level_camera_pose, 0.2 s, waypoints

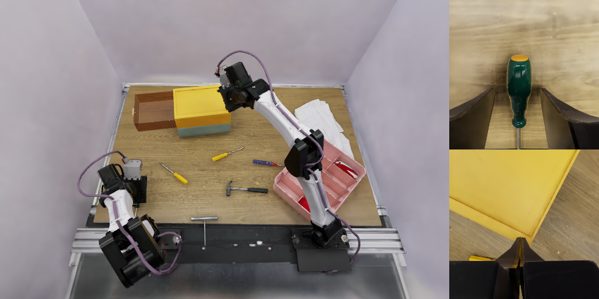R 17 776 638, -39 74 55, 82 0 58, 0. L -334 940 322, 0 87 50, 100 2 -2, 52. Camera 961, 1 87 49, 100 -1 0
R504694410461574555582500558000 L417735331500587550600502498052

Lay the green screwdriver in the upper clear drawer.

R502687413458568560582500557000 L417736331501586551600501497052
